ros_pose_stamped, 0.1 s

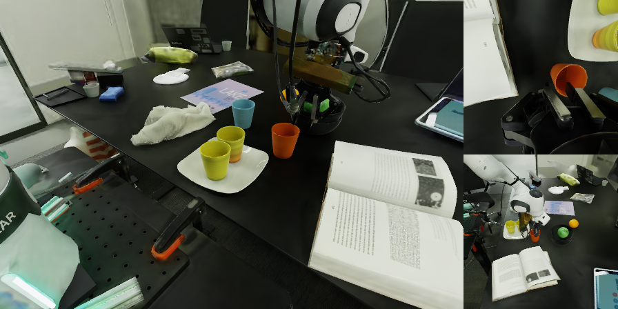R 627 -64 117, -3 15 -99, -16 98 15, 36. Camera 48 -314 452, 61 53 -59, 64 -76 -1
pose: {position: {x: 0.6272, y: -0.0639, z: 0.1168}, orientation: {x: 0.082, y: -0.994, z: -0.074, w: 0.007}}
gripper: {position: 0.0365}

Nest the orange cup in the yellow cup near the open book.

pose: {position: {x: 0.6321, y: -0.0609, z: 0.0956}, orientation: {x: 0.081, y: -0.994, z: -0.075, w: 0.006}}
gripper: {position: 0.0359}
